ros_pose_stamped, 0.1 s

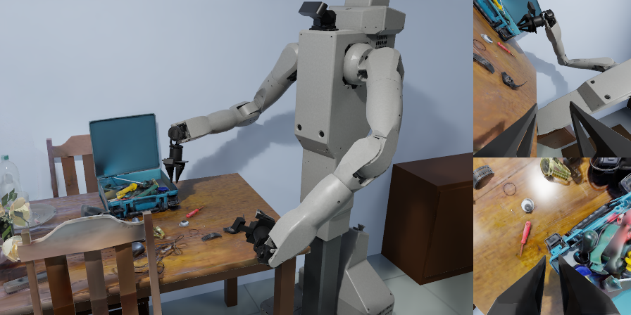R 526 -435 148, 23 18 -96, 66 -75 2, 21. L 500 98 177, -48 -87 12, -35 31 89, 52. Base. Head -23 60. Camera 1379 1114 894, -58 -74 -34, -79 61 0
right_pose: {position: {x: 0.5265, y: -0.4352, z: 0.1484}, orientation: {x: -0.925, y: -0.350, z: -0.140, w: 0.043}}
right_gripper: {position: 0.0211}
left_pose: {position: {x: 0.4998, y: 0.0984, z: 0.1772}, orientation: {x: 0.587, y: -0.309, z: -0.011, w: 0.748}}
left_gripper: {position: 0.0524}
base: {forward: 0.0000, left: 0.0000, turn_left: 0.000}
head: {pan: -0.410, tilt: 1.046}

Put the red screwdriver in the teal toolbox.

right_pose: {position: {x: 0.5174, y: -0.4090, z: 0.1474}, orientation: {x: -0.935, y: -0.313, z: -0.161, w: 0.044}}
right_gripper: {position: 0.0208}
left_pose: {position: {x: 0.4998, y: 0.0983, z: 0.1770}, orientation: {x: 0.587, y: -0.309, z: -0.011, w: 0.748}}
left_gripper: {position: 0.0539}
head: {pan: -0.409, tilt: 1.044}
